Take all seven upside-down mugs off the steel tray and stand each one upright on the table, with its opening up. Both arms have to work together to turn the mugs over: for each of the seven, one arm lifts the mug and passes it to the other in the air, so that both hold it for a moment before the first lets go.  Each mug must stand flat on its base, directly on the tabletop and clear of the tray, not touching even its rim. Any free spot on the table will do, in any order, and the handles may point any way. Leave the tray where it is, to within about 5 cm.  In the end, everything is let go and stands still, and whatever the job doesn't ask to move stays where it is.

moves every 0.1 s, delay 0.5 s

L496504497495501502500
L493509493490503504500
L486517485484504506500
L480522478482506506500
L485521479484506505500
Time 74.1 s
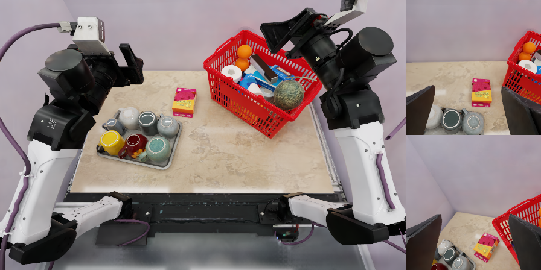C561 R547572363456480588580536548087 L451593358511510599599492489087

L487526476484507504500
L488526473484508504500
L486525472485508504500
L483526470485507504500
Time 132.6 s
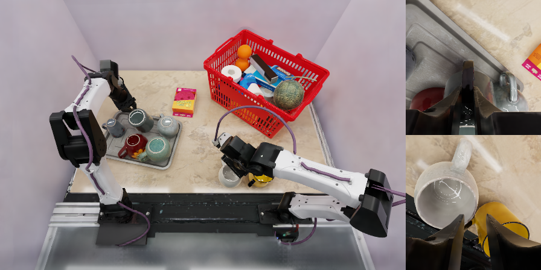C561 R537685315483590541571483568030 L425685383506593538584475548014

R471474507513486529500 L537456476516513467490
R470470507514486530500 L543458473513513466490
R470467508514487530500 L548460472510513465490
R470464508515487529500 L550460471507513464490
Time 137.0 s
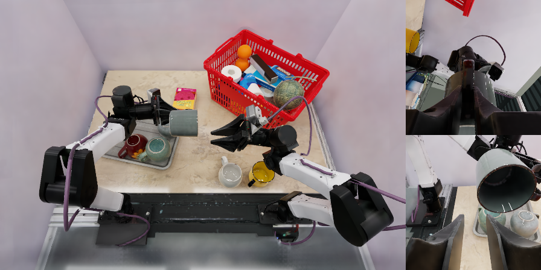C561 R510639323402479502502503600030 L485646350598510518503407537014

hold
hold
R494500501499500501516
R489500501499500502516
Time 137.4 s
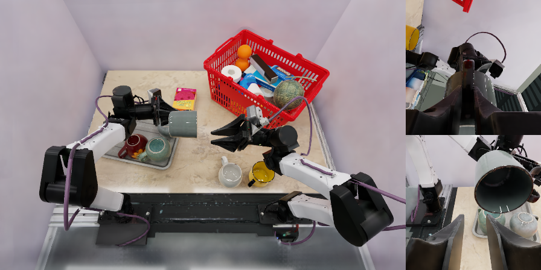C561 R511639323402478502501502600030 L485646349598509515503407537014

R479499502500500503512
R472498504499500504500
R470497505500501504500
R473496507501503503500
R478496507502504502500
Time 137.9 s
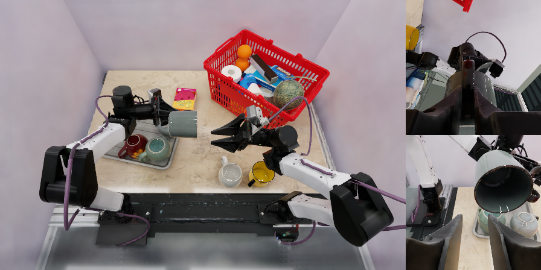C561 R510639323402478502501502600040 L485646349598509515503407537014

R485496507502504502500
R486501507501504500500
R487505507500503499500
R486505505
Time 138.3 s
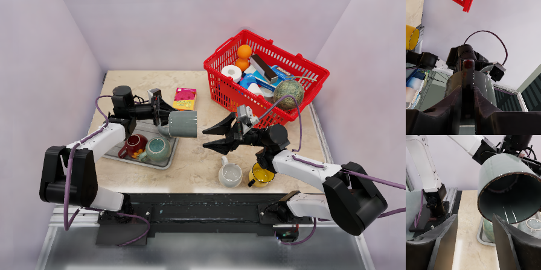C561 R503639322403476499498505600046 L485646349598509515503407537014

R486504505
R486505505
R485505505
R488506505
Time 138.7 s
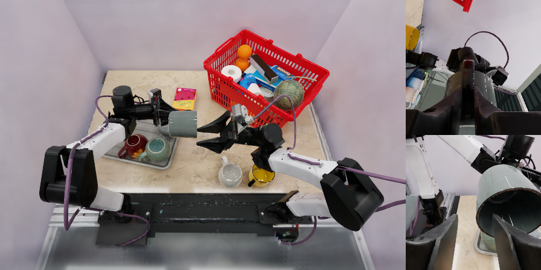C561 R499636323403474499499503600046 L485646349598509515503407537014

R491506505499503499500
R494505504
R495505504
R495506503
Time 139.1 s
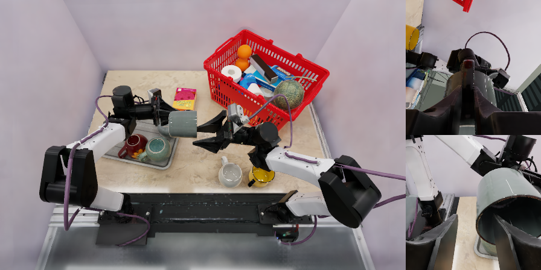C561 R496636323403474499499502600046 L485646349598509515503407537014

R495506503
R496505502
R497504502
hold
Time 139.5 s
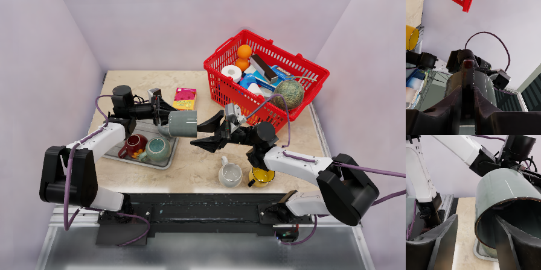C561 R495636323403474500500503600046 L485645349598509515503407537014

hold
hold
hold
hold
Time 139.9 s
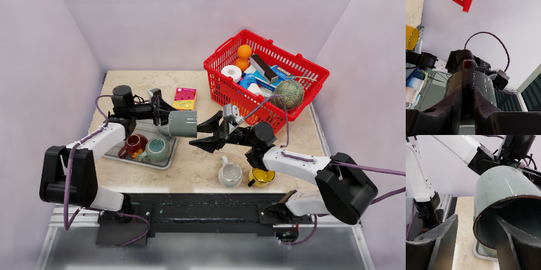C561 R494637324403475502501503600046 L485645349598509515503407537014

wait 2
R500499499500499500460
R500499499500499500460
R500499499500499500467
R501500499500499500495
R500500499500499500495
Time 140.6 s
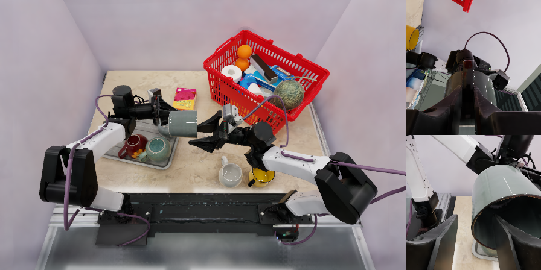C561 R493638324403475502502503600046 L485645349598509515503407537014

R500500499500500500495
hold
hold
hold
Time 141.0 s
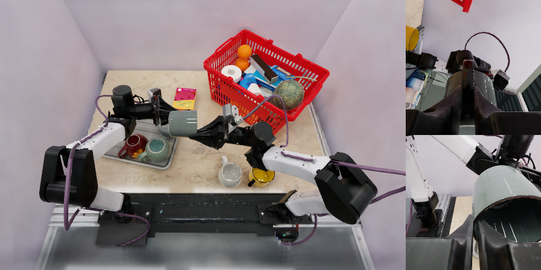C561 R493638324403475502502503600006 L485645349598509515503407536014

hold
L500500499499500500523
L500500499499500500523
L500500499499500500521
R502496502 L500501499
R502495502 L500501498
R502495502
R502495502 L500501499
R511496501 L491502501
R520497501 L482502503
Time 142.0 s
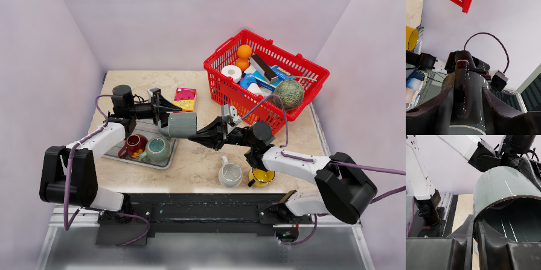C561 R493639324403477501500505600006 L485645350598509516503407537036

R528500501503504498495 L472503507502497502500
R533502501504507495495 L465503510504495504500
R529505499505508490495 L469507511506492510500
R523509497507508487496 L477512509507490514500
R520517500507508484496 L484518508506490519500
R519526504505509481496 L485522511505489522500
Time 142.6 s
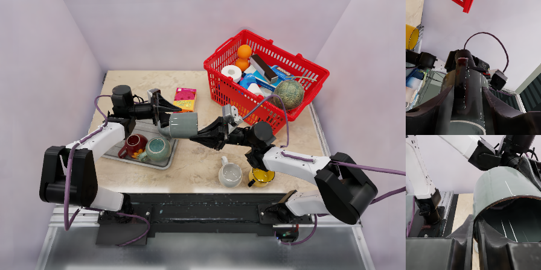C561 R495639324403477502501505600006 L484646350598510516503408539036

R520532508504509479496 L485525516504489525500
R521533510504509477496 L484528517503490526500
R522530509504507476496 L483532519500491527500
R523524509506506476496 L482536520498492528500
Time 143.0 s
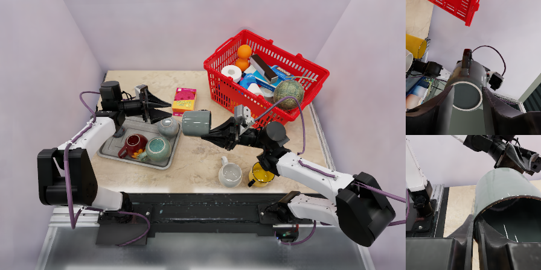C561 R503639324402484510510501600005 L475646355596516525507407535036

R524519508506503476496 L482538522495493528500
R525518507506502475496 L481539520494494529500
R527520505504500474496 L483538518493496529500
R529521503503499473496 L483536517493497529500
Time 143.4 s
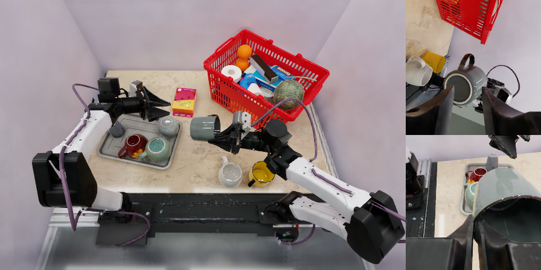C561 R509650326402504518518499598005 L472649359588533534522408531036

R530523502501497473496 L483536516493497529500
R530524502499497472496 L481535516492497529500
R530523500497496473496 L481534515491498529500
R530521499496496473496 L480532515491498529500
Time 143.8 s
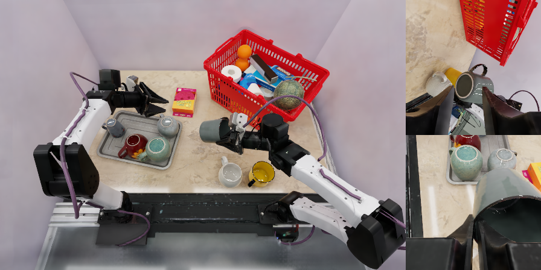C561 R516658329408529525525494597005 L468655367575553540541416535036

R531518498495495474496 L480532513491498529500
R531516498495495474496 L479532511490499529500
R529515497494495474496 L479531510490499529500
R528515497493495474496 L479530509489499529500
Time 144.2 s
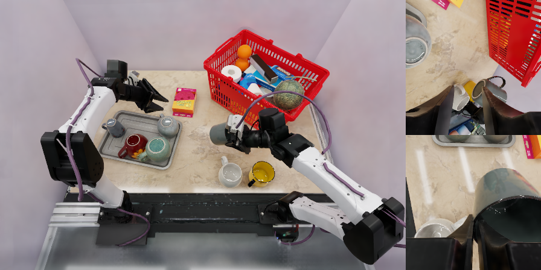C561 R525666330420554526524490597005 L465662373558571539559430541036

R527514496492495474496 L479530506489500529500
R525514495491494474496 L479529504489500530500
R523514492490493474496 L479528502489501530500
R520514491489493475496 L479527500489501530500
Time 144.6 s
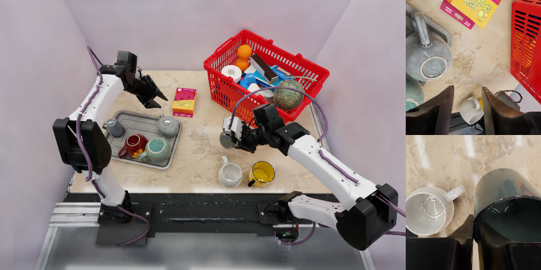C561 R533674331437575521520490597005 L462668379539585535573448546036

R516508490491494481496 L481522497491501523500
R513508490493496487496 L482521494492501518500
R510506490495497492496 L483518492493501514500
R507507490495497495496 L485516495495501512500
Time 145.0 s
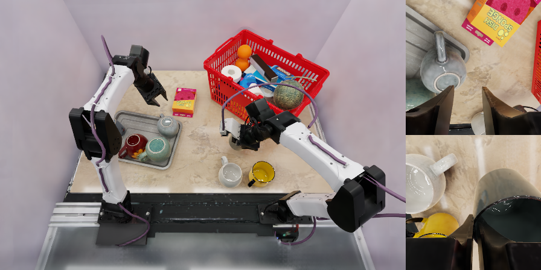C561 R541679333459590514516492598005 L459673384518594529582469548036

R505509490495497495496 L489516498496501511500
R504511489494497496496 L491516498496502510500
R504512489494497496496 L491516498496502509500
R504513489494497496496 L491515498496502509500
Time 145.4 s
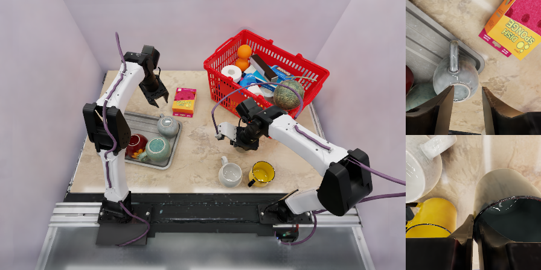C561 R544684333475597507512495599005 L457678385502597523586487549036

R505513488494497496496 L491513498496501508500
R505511487494497497496 L492512498497501507500
R505508487495498497496 L492510497497501506500
R504506487495498498496 L492509497497501506500
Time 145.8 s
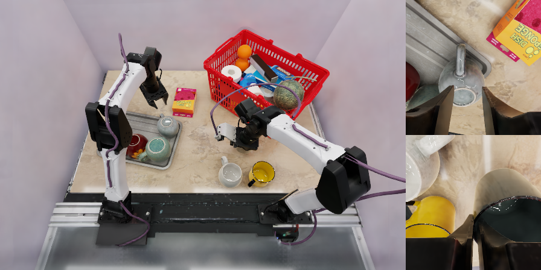C561 R545685334478597507511496599005 L456680385497598521587492549036

R504505487495498498496 L492509496497501506500
R504505486495498498496 L492509497497501506500
R504505486494498498496 L494508496497501505500
R504504487495498498496 L496507496497501504500
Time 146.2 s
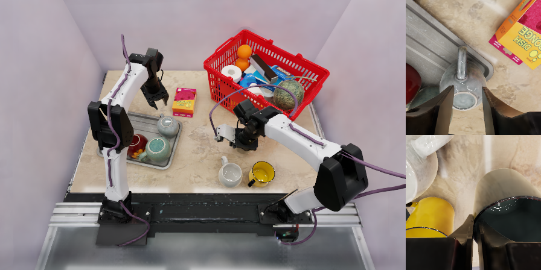C561 R545687334479598506510496599005 L456682386494598520587495549036

R503502490496499499496 L498504497498501502500
R503501492497499499496 L499501498
R502501494
R501500497
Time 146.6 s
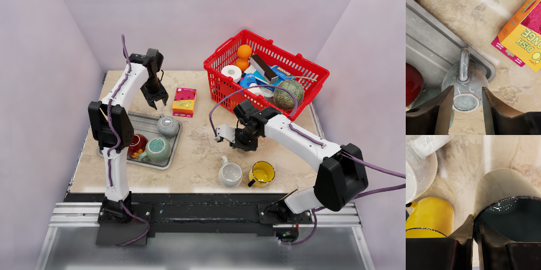C561 R545688334480598506510496599005 L455683386492598520587497549036

hold
hold
hold
hold
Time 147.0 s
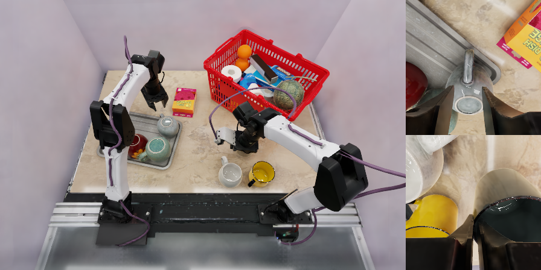C561 R546689331482598503508499600005 L454684385489598518588501548036

R499506500499500502496 L500506499
R500514500499500504496 L501512499
R500519501499501505496 L501520498
R498520504500501505496 L503522500
R497514509502501505496 L504521503503500499500
R495510511503501504496 L504518506505500498500
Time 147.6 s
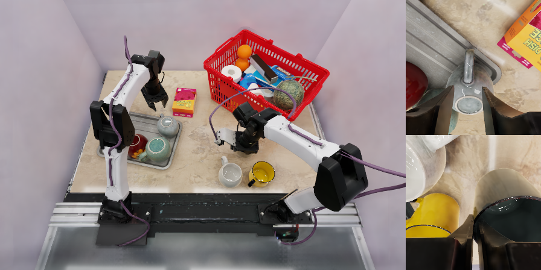C561 R546689331482598502508500600005 L454684385489598518588501548036

R495507510502501503496 L505509508506500498500
R497505508 L505509508506500498500
R498505507 L504507508506500498500
R498505506 L504508507505500499500
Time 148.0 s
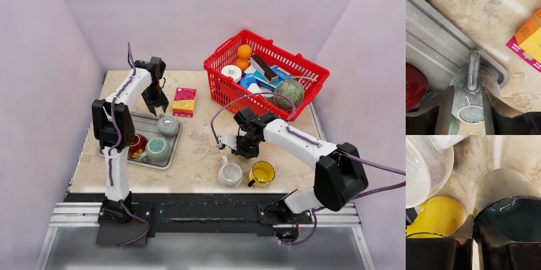C561 R547694328480598498507504600005 L453692382488598513588504548036

R498505506 L504504506505500499500
R498505506 L504503506505500499500
R498505506 L503504505504499499500
R498504505 L502506504503499499500
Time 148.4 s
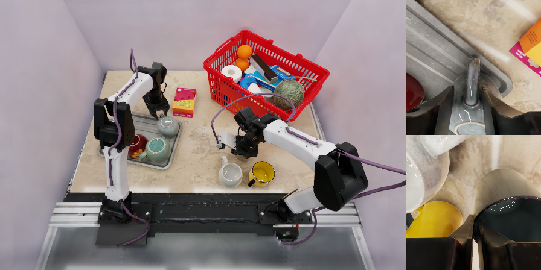C561 R546695329478598499507502600005 L453698382488598513588504548036

R499504504 L502505505503499499500
R499504504 L502507504503499499500
R499503503 L502507503
R499503503 L501506502
